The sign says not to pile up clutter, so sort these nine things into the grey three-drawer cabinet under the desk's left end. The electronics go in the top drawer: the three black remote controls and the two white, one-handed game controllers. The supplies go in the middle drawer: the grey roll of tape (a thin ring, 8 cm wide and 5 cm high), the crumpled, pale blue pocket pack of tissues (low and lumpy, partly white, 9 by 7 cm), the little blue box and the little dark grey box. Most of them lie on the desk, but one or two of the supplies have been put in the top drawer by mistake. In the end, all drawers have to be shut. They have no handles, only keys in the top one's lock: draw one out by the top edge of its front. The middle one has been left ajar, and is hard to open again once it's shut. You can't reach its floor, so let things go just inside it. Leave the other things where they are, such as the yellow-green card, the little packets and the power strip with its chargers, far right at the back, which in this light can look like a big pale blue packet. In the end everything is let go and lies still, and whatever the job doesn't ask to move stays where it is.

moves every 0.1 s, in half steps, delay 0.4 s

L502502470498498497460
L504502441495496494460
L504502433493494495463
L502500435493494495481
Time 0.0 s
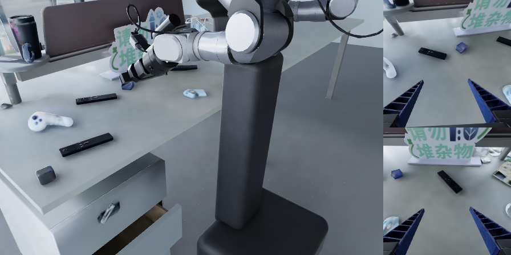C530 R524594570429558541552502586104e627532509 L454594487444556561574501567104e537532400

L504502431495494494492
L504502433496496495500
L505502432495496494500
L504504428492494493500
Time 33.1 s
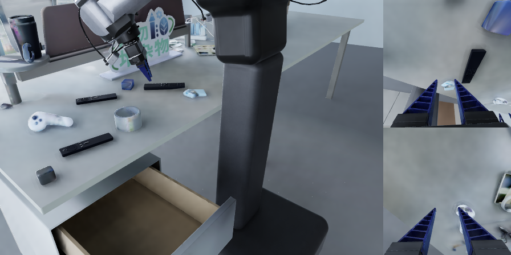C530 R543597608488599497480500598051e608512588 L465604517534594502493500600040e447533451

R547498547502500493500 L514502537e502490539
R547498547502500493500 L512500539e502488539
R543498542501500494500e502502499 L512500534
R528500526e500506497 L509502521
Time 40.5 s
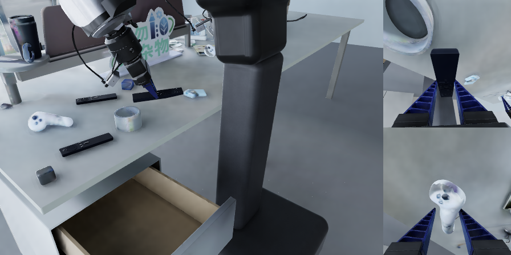C530 R533604597501600499483501598053e591526589 L474604477536592518478490597038e455517404

R466500466e465498507 L501504433486484501490
R466498466e462492510 L502506435484480500490
R463498466 L501506430483478498490
R464498467 L502506438483482498490
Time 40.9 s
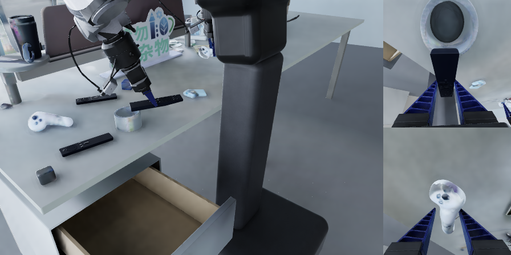C530 R526604590501600500483501598053e585527590 L474605463534593514468497595038e458509397

R468500469 L499508437483482498490
R465500469e458494502 L498508433483480498490
R467500468e458488505 L498508433483480498490
R467498470 L499508434483482498490
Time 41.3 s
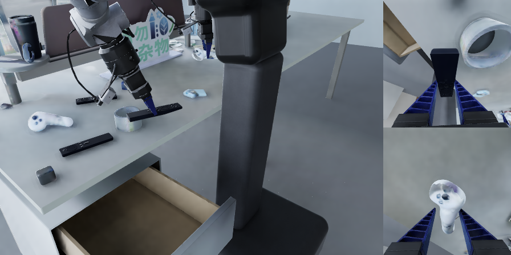C530 R517604582500600499482501598053e576528590 L474606448533594507453510588038e460498393

R464498464 L500510429484482500490
R466498466 L499508434487484500490
R465500469e456490499 L501508433490486500490
R464500467e453484499 L498510430493488501490e506476498
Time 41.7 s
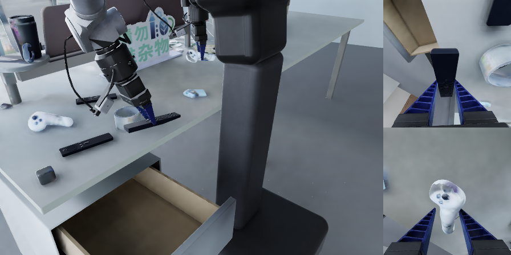C530 R512604576500600500482501598053e569528590 L474608437534594502444518580038e460492392

R467498470 L501510430493490501490e508482497
R467500468 L498518433495492504490
R466500466 L498524433498494507490
R467498468e454488490 L502524438499494506490
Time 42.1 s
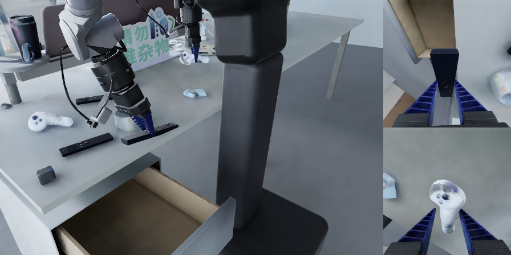C530 R505604569500600499482501598053e561529588 L474610424534594499435524572038e460487393

R465498469e454482490 L505538448503494508490
R462500468 L503554455504496512490
R467500468 L505552461503496510490
R468500469 L502556480506498511490
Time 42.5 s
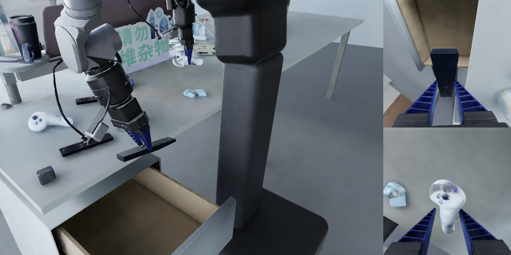C530 R498604562500600499482501598053e552529585 L474614411531595499431523569038e463485391

R464498467e456488479 L498568494508500514490
R467498468e457482481 L502564499508498514490
R465498472 L501564504507498515490
R464500467 L501568512507500515490
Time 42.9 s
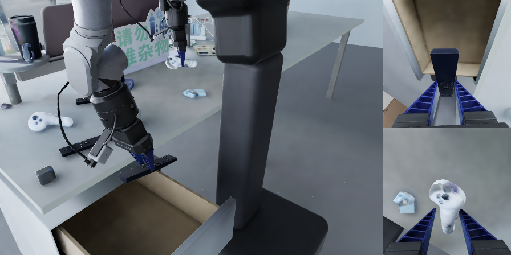C530 R490604555500600499482501598053e543527581 L475625402523597503428515568038e472494385

R467500468 L502562516507498512490
R467506470 L500562513507498512490
R465514469 L500568513507498512490
R468514469e465490469 L503564510505498509490
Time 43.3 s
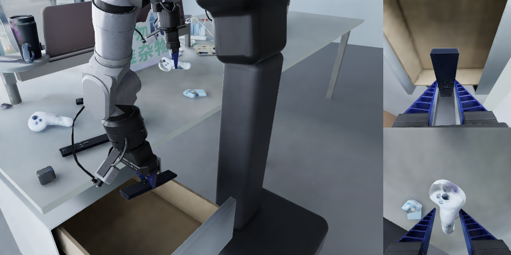C530 R483604547501600499482501598053e535526576 L475639403513599509427503568038e480506383

R476526479e473494473 L499564508502494509490
R480534488 L498566507502494509490e535566526
R487538487 L501562507502494506490e534564527
R494522492 L498536501501494504490
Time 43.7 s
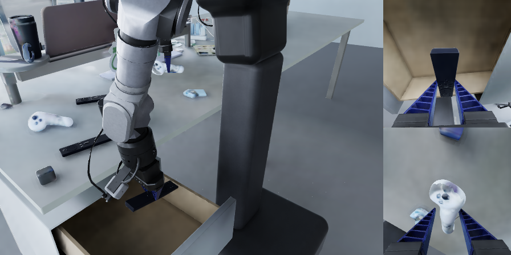C530 R476606540501600499482501598053e528526570 L476652406505599514426494567038e488519384

R500520497 L494528499
R500522500 L496532498
R502524499 L497532502
R500520500 L496524501
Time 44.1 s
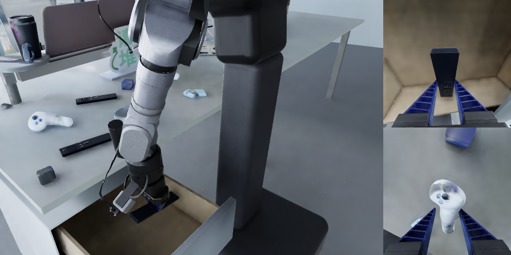C530 R473612538500600500482500598053e525526565 L476663407500599515424490564038e493530389

R500516500 L496520501
R502512499 L497516500
R500510497e494492499 L497512500
R500510497e492490499 L498512501
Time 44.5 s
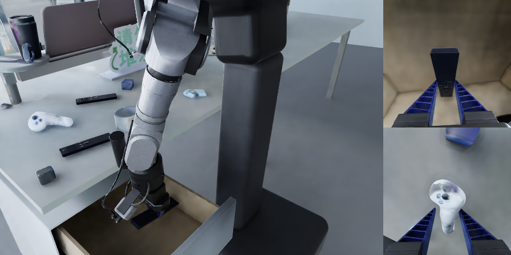C530 R473616538500600500482500598053e525528563 L476668407499599515424490564038e495535392

R498508504 L498512501
R500508503 L498512501
R499506498 L497510500
R500504497 L497504502
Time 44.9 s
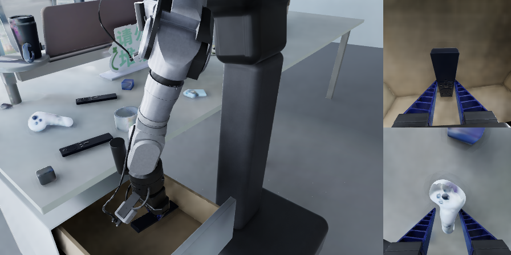C530 R473618537500600499482501598053e524528563 L476671407499599515424490564038e495539395

hold
hold
hold
hold
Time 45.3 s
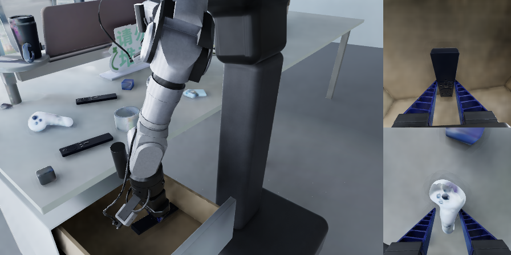C530 R473620538500600500482500598053e524527562 L476673407499599515424490564038e496541397

R500500500500500500520 L500500500500498500515
R500500500500500500520 L500500500500498500515
R500500500500500500517 L500500500500500500513
hold
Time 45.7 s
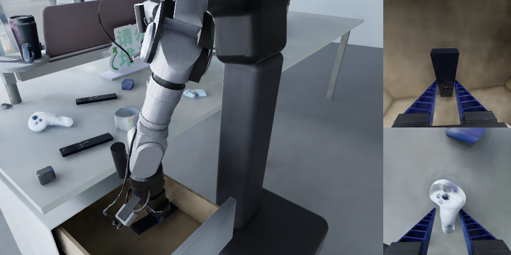C530 R473620538500600500482500598053e524527562 L476673407499599515424490564038e496541397

hold
hold
hold
R502460503 L499458498498500501500
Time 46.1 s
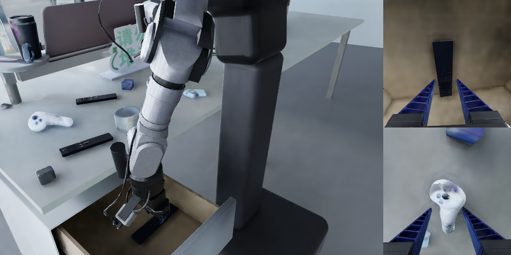C530 R473620538500600500482500598071e524527562 L476673407499599515424490564051e495541397

R502460503 L499454498
R498438504 L508434501500504500500
R501458502 L509452505
R499464511501508502500 L506454498494506502500
R506484508500510500500 L508470501494504502500
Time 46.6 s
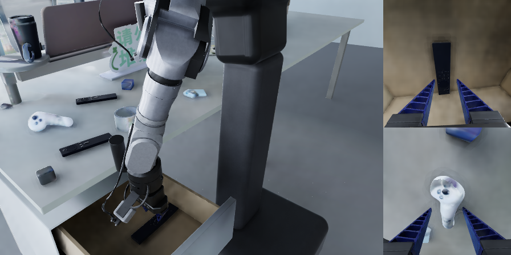C530 R473615539500600500482500598071e524526564 L474668406498599514424489564051e494535392

R508478514500512500500 L502450496491506507500
R511470517500518500500 L498434494487504510500
R507476515500512500500 L499452498492500506500
R512484519498512501500 L498452497492502506500
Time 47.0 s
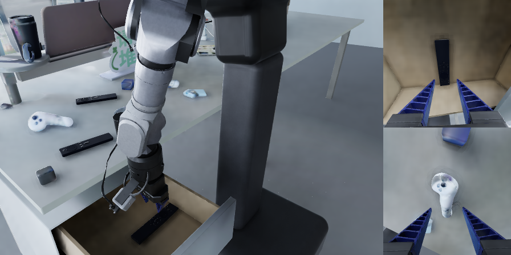C530 R474608540501600500486500599071e525523568 L475659406497599511425491565051e494525386

R519486528498518501500 L497440490487504510500
R523486535500522500500 L500428487486504511500
R515492519500512500500 L501454494492502506500
R514494522500512500500 L498454494492504506500
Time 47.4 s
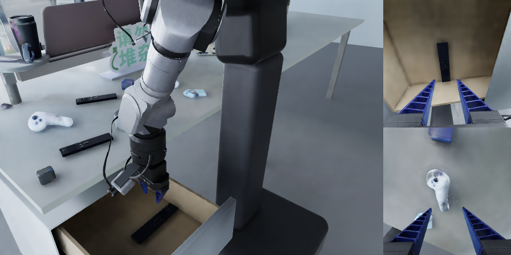C530 R476605543501600500495500600071e527522572 L475649405492600504427492568051e501519382

R521496530500518500500 L496440488487506510500
R524494537500522500500 L499428486486504511500e554460498
R516496520500512500500 L499454493491502507500
R514496522498512501500 L489454496491504507500
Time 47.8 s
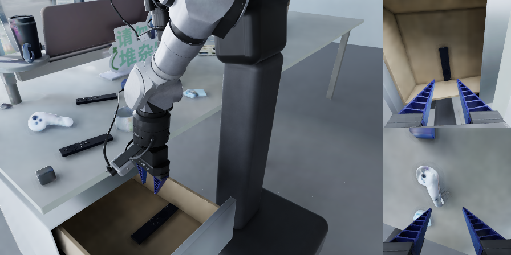C530 R480602549500600500508500600071e532521577 L474637402485599495430494572051e510511380

R521496530498518501500 L479440493487506510500
R525496539500522500500 L477430493486506511500
R515496519500514500500 L486458496492502506500
R516496523500514500500 L472466504492502509500
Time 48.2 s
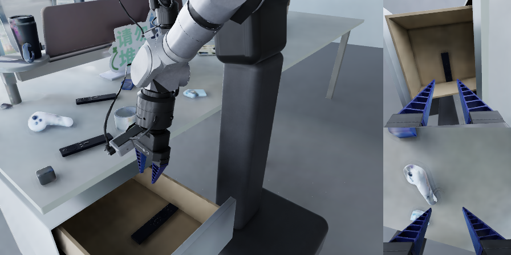C530 R483602554500600500518500598071e536521581 L473627400480597487433495574051e516506379

R523494535500520500500e529486523 L455458505489506511500e504508502
R525496539500522500500e531486524 L451458513490506510500
R526496536500520500500 L446468515489506511500
R527496537500524500500 L436474519488508514500
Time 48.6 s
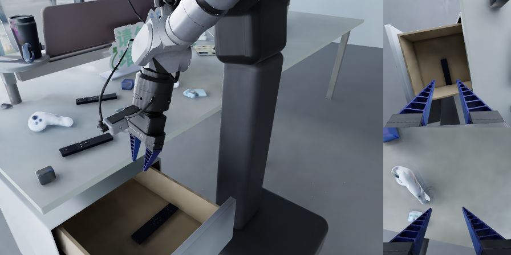C530 R488601561500600500531500595071e542520586 L469615398472594479436498577051e519502379

R523494535500522500500 L442478520490506513500
R523496535498520501500 L444482526495502507500
R527494540498522501500 L440484534497502502500
R525496539500520500500 L442486533
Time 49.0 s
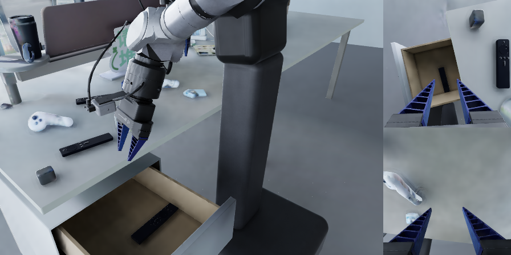C530 R492600568500600501545499589071e548518589 L459609400465590473439500580051e517504379

R525494539500510500500 L446490538e457544511
R530494545 L445492543e452550517
R529494546 L449492545
R529494543 L456496547
